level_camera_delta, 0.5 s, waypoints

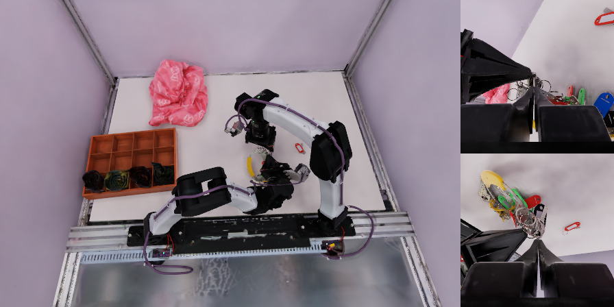R 146 834 459, 11 99 -3, 31 0 95, 3. L 148 851 429, 20 10 97, 58 79 -20, 2. Camera 947, 0 89 47, 100 0 0

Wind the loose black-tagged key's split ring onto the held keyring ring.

R494499510497499496497 L498498511500499497498
